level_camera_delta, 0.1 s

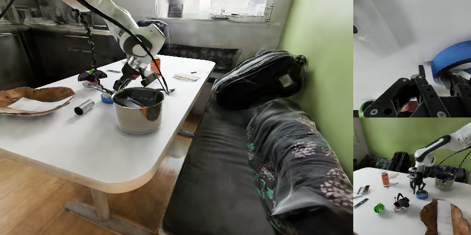R -267 318 768, -59 80 11, -23 -4 -97, 31. Camera 337, 3 50 87, 100 -6 0

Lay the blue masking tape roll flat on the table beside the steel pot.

R508466497499499501513
